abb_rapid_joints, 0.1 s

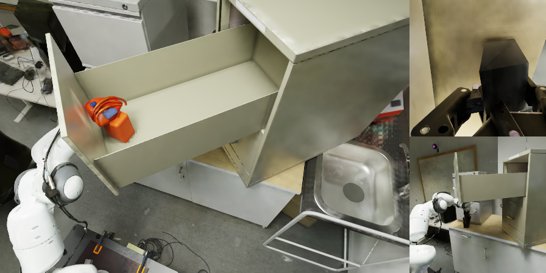R joints 33 41 -26 -75 28 114 -98, 715 224 76, 2 16 -99, -99 -16 -5, 39. Camera 168 -448 1099, 51 22 -83, 39 -92 -1
MoveAbsJ [32.9,40.7,-25.9,-75.2,27.7,114.1,-97.8], vmax, fine, tool0;
g_MoveTo 38.8;

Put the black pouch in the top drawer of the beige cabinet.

MoveAbsJ [33.8,39.3,-26.1,-75.9,27.1,113.3,-97.5], vmax, fine, tool0;
g_MoveTo 0.4;
